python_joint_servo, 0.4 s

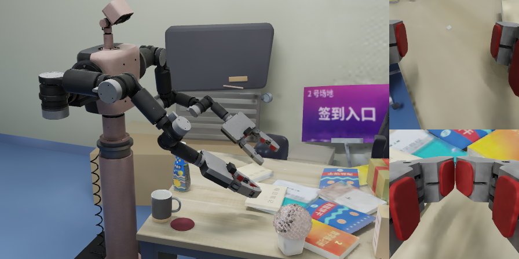R joints -2 88 90 41 -84 -28 67, 697 -165 124, 71 44 -56, 47 -88 -10, 12. L joints -86 -72 119 -102 9 34 -5, 638 351 55, 82 -23 -52, -45 -81 -36, 103. Camera 993 -1679 931, -32 88 -34, 94 34 0
right.servo_j([-0.026, 1.527, 1.575, 0.716, -1.460, -0.493, 1.173])
right.gripper.move(0.012)
left.servo_j([-1.503, -1.254, 2.072, -1.775, 0.162, 0.591, -0.080])
left.gripper.move(0.103)

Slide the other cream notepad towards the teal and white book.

left.servo_j([-1.445, -1.262, 2.039, -1.823, 0.097, 0.585, -0.133])
left.gripper.move(0.106)
